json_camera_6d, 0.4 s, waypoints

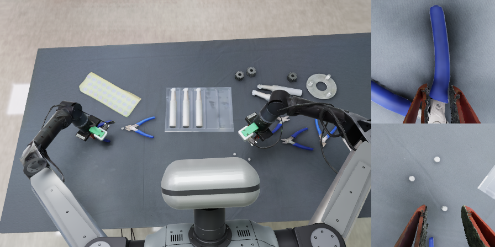R 259 47 1101, -20 51 84, -54 -77 34, 31. L -398 49 1237, 10 43 90, -49 80 -34, 18. Camera 1165, -2 -39 -92
{"right": {"position": [0.259, 0.047, 1.101], "rotation": [-0.817, 0.381, -0.432, -0.539, -0.771, 0.339], "gripper": 0.031}, "left": {"position": [-0.398, 0.049, 1.237], "rotation": [0.867, 0.404, -0.293, -0.489, 0.805, -0.337], "gripper": 0.018}}

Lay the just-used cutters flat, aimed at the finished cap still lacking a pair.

{"right": {"position": [0.257, 0.048, 1.101], "rotation": [-0.849, 0.340, -0.405, -0.491, -0.792, 0.364], "gripper": 0.026}, "left": {"position": [-0.397, 0.048, 1.236], "rotation": [0.862, 0.411, -0.297, -0.496, 0.803, -0.331], "gripper": 0.032}}
